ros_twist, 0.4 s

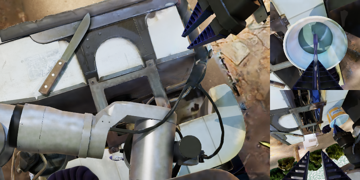R 413 -165 243, -24 64 -73, -96 -5 28, 31. L 220 -8 88, 1 3 -100, -96 27 0, 8. Camera 138 22 1011, 25 -7 -96, -26 -97 0

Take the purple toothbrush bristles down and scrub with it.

right_twist: {linear: {x: 0.012, y: 0.004, z: 0.006}, angular: {x: 0.06, y: 0.04, z: -0.12}}
right_gripper: {position: 0.032}
left_twist: {linear: {x: 0.013, y: 0.024, z: 0.076}, angular: {x: -0.25, y: -0.15, z: 0.05}}
left_gripper: {position: 0.000}
